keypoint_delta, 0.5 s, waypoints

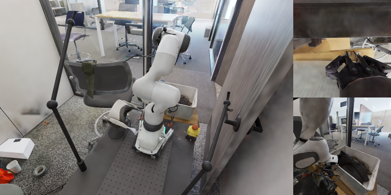R 106 876 892, 2 100 9, -95 -1 30, 24. Camera 926, 0 61 79, 100 -1 0

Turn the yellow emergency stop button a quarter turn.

R500430500482500458491500456
